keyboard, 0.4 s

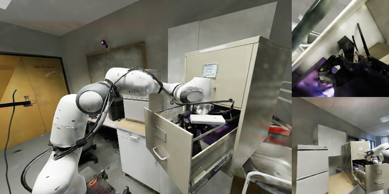R 273 377 485, 0 100 0, -97 0 23, 48. Camera 639, -1 24 97, 100 5 0

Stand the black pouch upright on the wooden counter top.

-
